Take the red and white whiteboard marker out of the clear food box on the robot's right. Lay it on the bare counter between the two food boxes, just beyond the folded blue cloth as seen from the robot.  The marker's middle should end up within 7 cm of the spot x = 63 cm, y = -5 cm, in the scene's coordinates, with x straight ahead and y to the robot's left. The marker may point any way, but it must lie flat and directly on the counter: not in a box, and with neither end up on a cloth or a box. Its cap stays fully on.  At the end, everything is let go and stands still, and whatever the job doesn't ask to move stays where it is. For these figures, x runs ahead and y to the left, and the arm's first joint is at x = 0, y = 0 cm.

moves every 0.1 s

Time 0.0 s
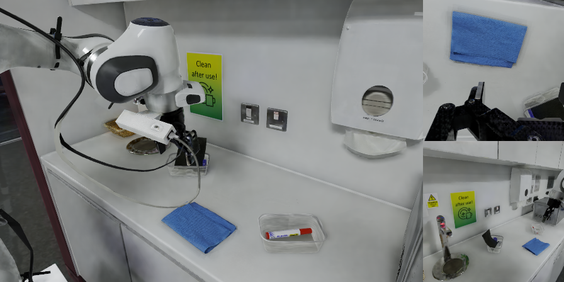C526 R474592406504597524415490552087e380521314

R514505497500506502460
R528509495499512503460
R527508495499512503461
R536510496499512503471
R541511497499513503481
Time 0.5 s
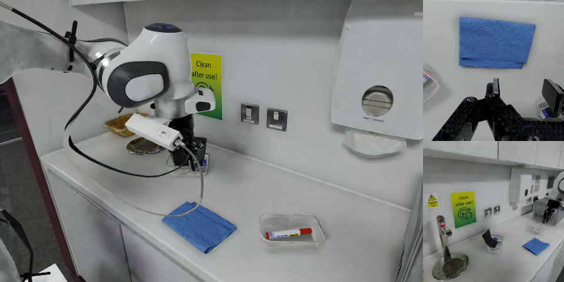C526 R481596404503597523421488561051e383520318

R548512496500514504490
R551514496500515504500
R553515496499516504500
R553516496499516504500
R553516497499515504500
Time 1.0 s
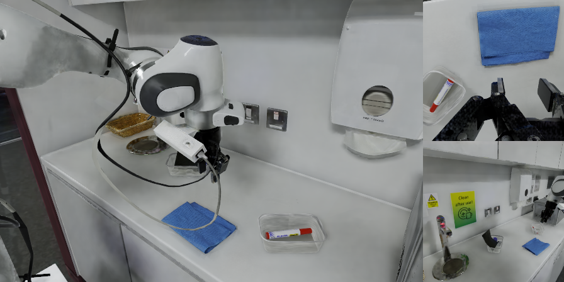C526 R497602400502598521434486574046e393519327

R553517497499515504500
R553517496499515504500
R553518496499516504500
R553518496500516504500
R553519497500516503500
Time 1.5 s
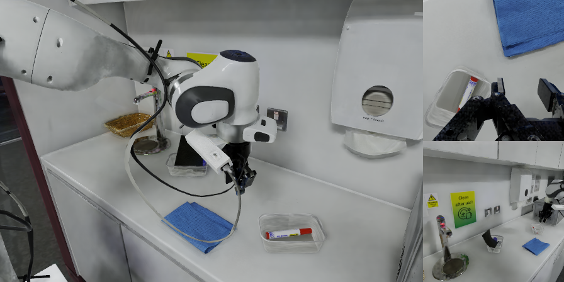C526 R513609397501598520449483584046e405520338

R553520496499515503500
R552521496499515503500
R552521497499515504500
R551523496499515504500
R550524496499515504500
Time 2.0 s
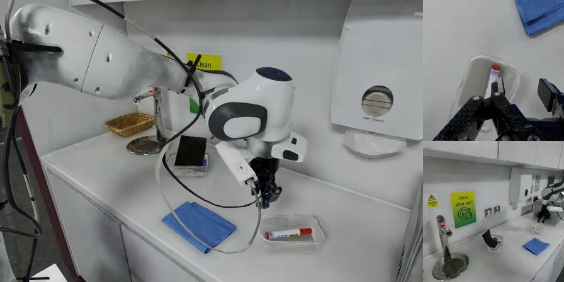C526 R530618394500598519466483592046e418524347

R547523496499514504500
R536517498499511504500
R530514499499510503500
R525511500499509503500
R522509499500508503500
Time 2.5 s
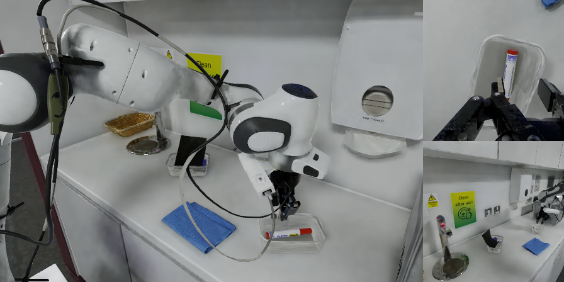C526 R541626393500599517478483596046e429530354

R519508499500507503500
R516507499500506503500
R514505499500505503500
R512504500501504503500
R511503500501504502500
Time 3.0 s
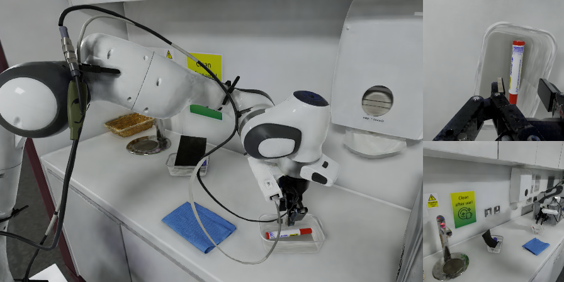C526 R546629392499599517484483597046e433534356

R511503499501504502500
R510503499500504502500
R508501500500504502500
R505499501500503502500
R503498501
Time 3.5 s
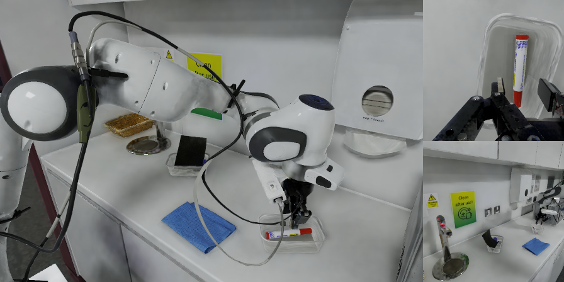C526 R548631391499599516487484598046e436536357

R502497501
R502496501
R502496500
R502497500
hold
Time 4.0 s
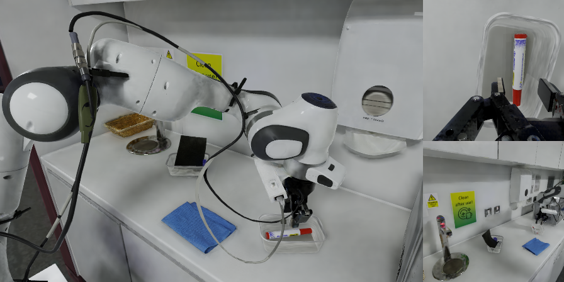C526 R549630392498599517488483598046e436536357

hold
hold
hold
hold
hold
hold
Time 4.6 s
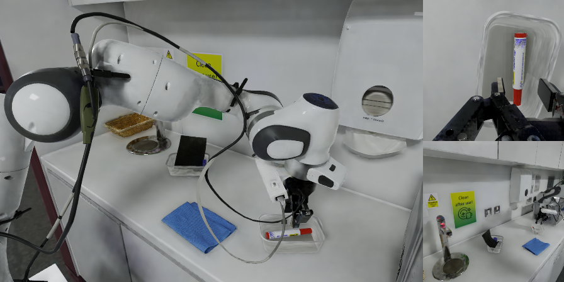C526 R549630392497599517488483598046e437537357

R494507504501499500485
R490514508502499500485
R488522511502498500487
R487529512502498499500
R490531511502498498500
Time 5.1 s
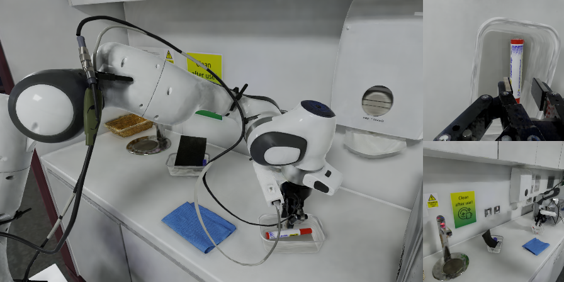C526 R547635394496598518489481598031e437537358

R492530509501498498500
R495522506501498498500
R496519504501497497500
R497516504501497497500
R497513503501498497500
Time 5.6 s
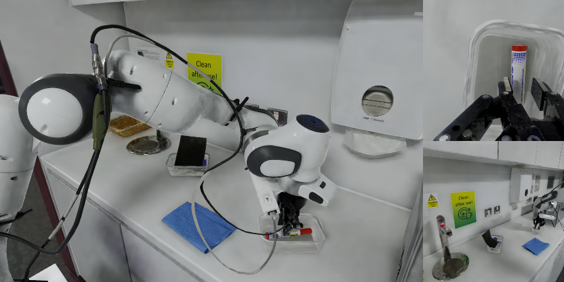C526 R546643396495598519489481598031e438539360

R497512504501498497500
R497512504501498497500
R497512504501498497500
R497512504501497498500
R497513503501497498500
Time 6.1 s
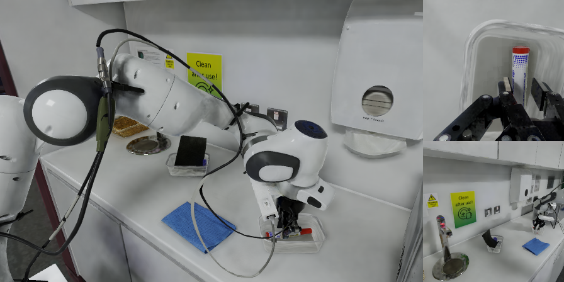C526 R546646396495598519489481598031e439540360

R497512503500498497500
R498509503500498497500
R497506502501498497500
R497504502501498497500
R497503502501498497500
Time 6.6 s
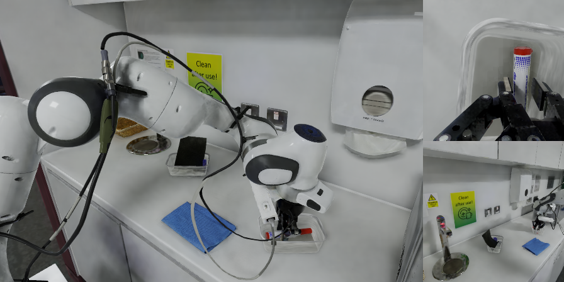C526 R546648397496598519489481598031e440541361

R497503501501498498500
R496503501501498498500
R496502501
R496500501
R496499500
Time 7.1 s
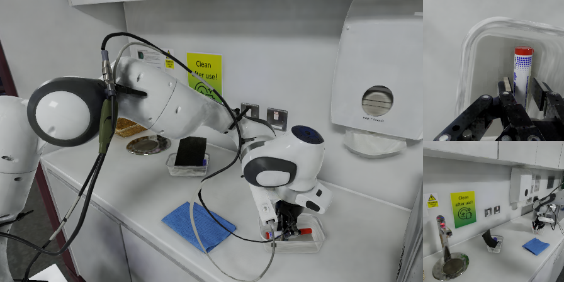C526 R546649397497598519487481597031e439540361

R496499500
R496499500
R497499500
hold
hold
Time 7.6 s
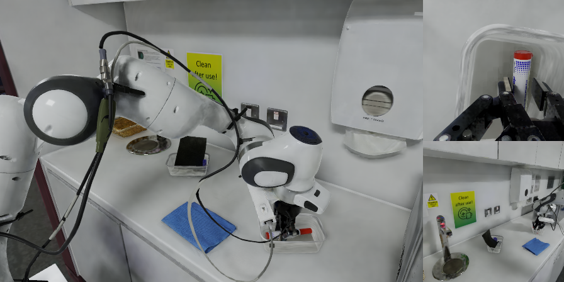C526 R545649397497598520487480597031e439540360

hold
hold
R501499500499500500469
R501499500499500500469
R501499500499500500471
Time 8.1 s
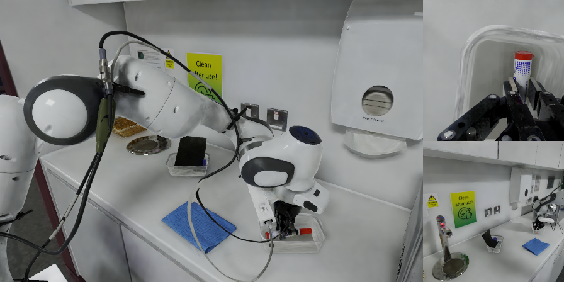C526 R545649397497598520487480597018e439539361

R501499499499500500481
R501499499499500500483
R501499499499500500483
R501499499499500500483
R501499499
R502499499
R502499499
R502499499
R501500499
hold
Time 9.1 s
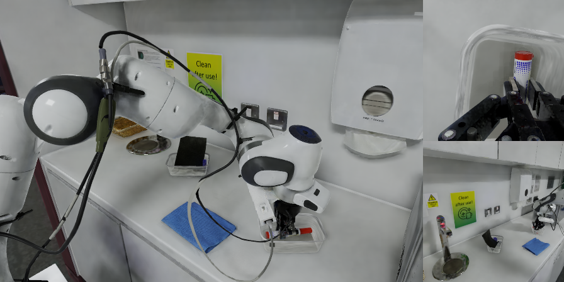C526 R545649397497598519486481597018e439539361

hold
hold
R500488498
R498477495
R496457492
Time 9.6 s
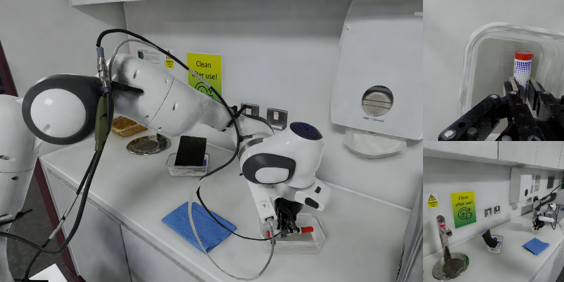C526 R545646396498598518487482597018e438539360

R493442490
R483440504500500500490
R473445519498500500490
R465465532
R461484538497500500490
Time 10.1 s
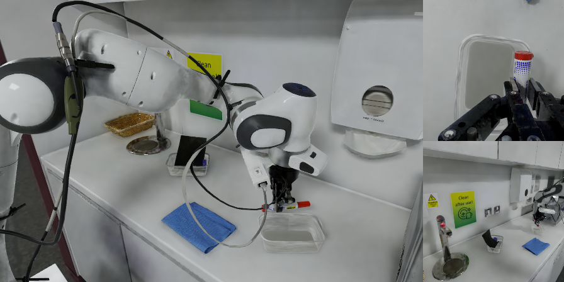C526 R540626401498599516487484598018e430532357

R460499537497500500490
R461506534497500500490
R462506533497500499490
R464504533
R464503534498500498490
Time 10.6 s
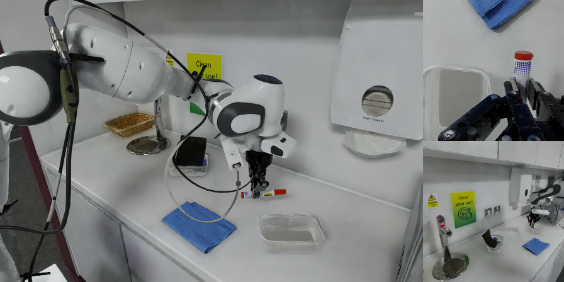C526 R527626415497599510487490599018e424530359

R464503535
R464504534498500498490
R464509534
R465513534498500498490
R466516533498500499490
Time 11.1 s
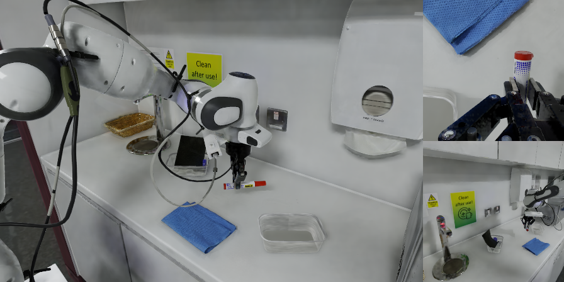C526 R515628428498600506487494599018e420529362

R470524530498500499490
R474531526498500499490
R480535522
R487531516499500498490
R493531511499500498490
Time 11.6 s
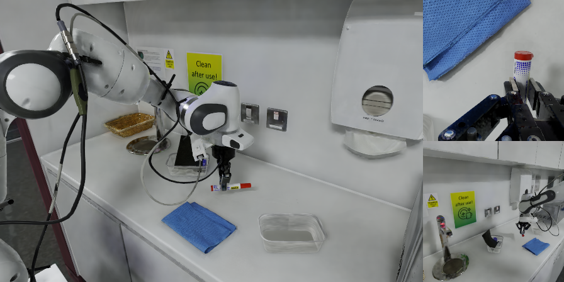C526 R506637437498600502487498599018e418530365

R497528507499500498490
R498527505499500499490
R498524505
R499521505499499499490
R499519505
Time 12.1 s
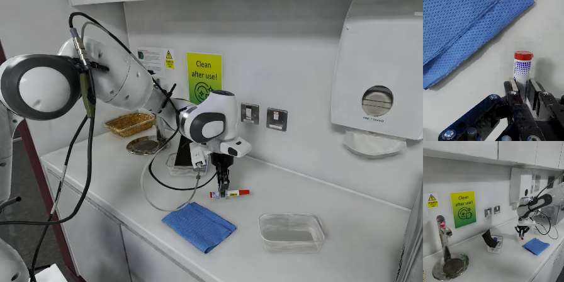C526 R505644438499600499487500599018e420532368

R499517504
R500517504
R500516504
R499516504
R499513504
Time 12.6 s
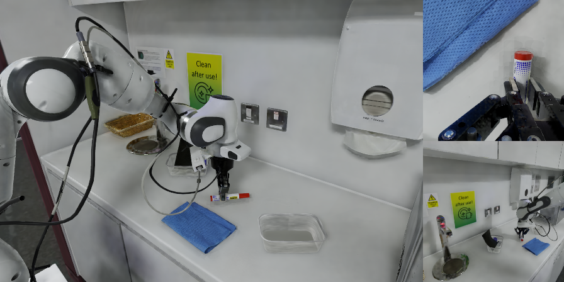C526 R505647438499600498487502599018e420533370

R498511504
R498508503
R498507503
R498507503
R498507503
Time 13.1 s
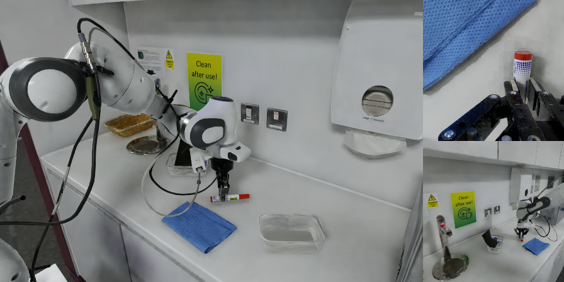C526 R505648438500600499487501599018e421534370

R498506503
R499504502
R500502501
hold
hold
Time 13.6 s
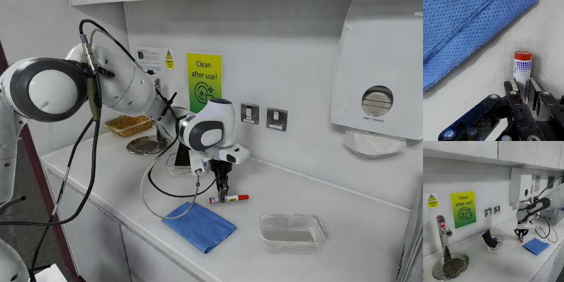C526 R505650439500600499486501599018e421534370

hold
hold
hold
hold
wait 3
R501499500500500500540
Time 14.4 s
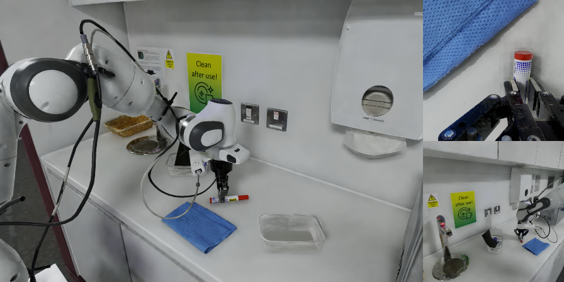C526 R504650439500600500487500599018e421534370

R501499500500500500540
R501497500500500500540
R501495500500500500540
R501477500500500500540
R500459500500500500540
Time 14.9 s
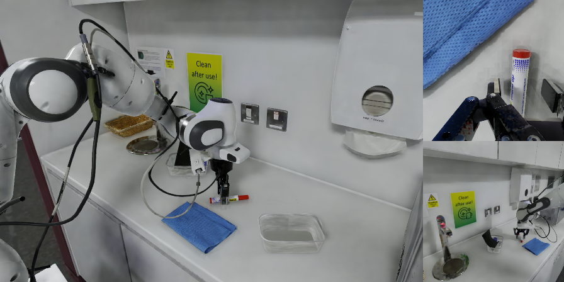C526 R505648440500600500487500599058e420533370

R499440498500500500533
R498426495499500501524
R498442492498500500515
R499464490497501500506
R499486490496501500500
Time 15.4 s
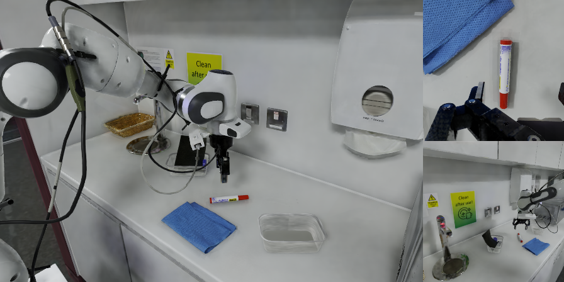C526 R505628441500600504487496599087e417529364

R500499490496501500500
R501502491495500500500
R501502491496500500500
R501501494496500500500
R501500497
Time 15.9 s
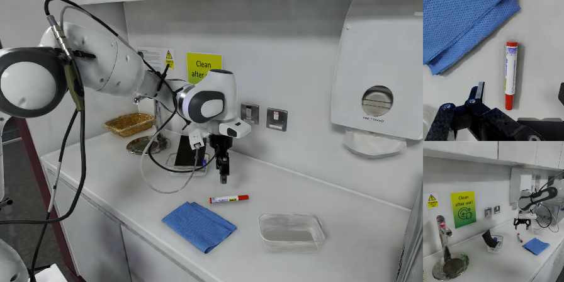C526 R504628439499600501487499599087e417529364

hold
R501499502
R501499502
R501500502
hold
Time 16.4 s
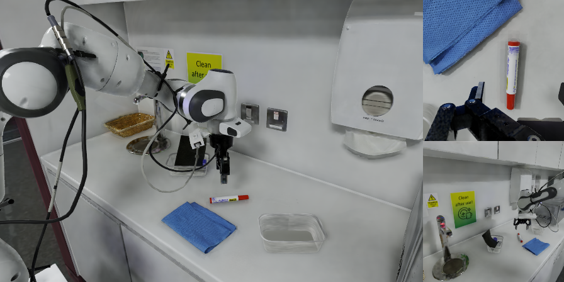C526 R505628439499600499487500599087e417529364

hold
hold
hold
hold
hold
